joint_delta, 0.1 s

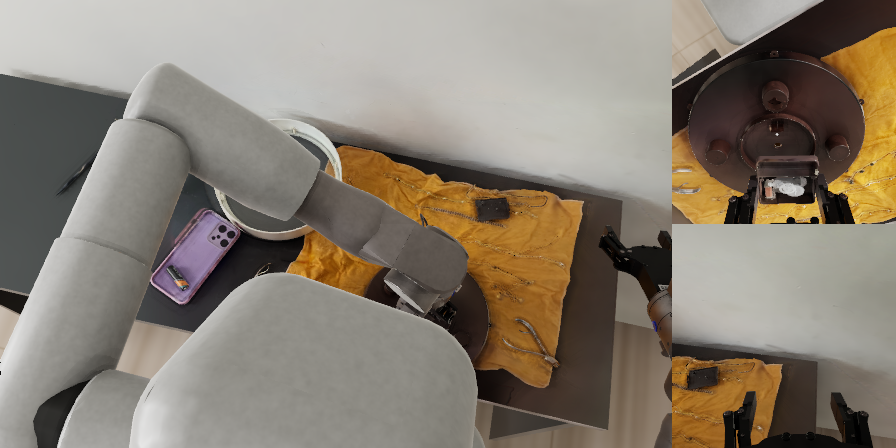R joints -23 29 24 -124 23 49 18, 426 -353 179, 81 14 -57, 16 -99 0, 70. L joints -90 0 115 -97 20 -11 -62, 287 -90 79, 15 -6 -99, 42 91 0, 52. Camera 19 -18 1023, 35 9 -93, 25 -97 0

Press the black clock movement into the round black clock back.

L503491498504505504503460
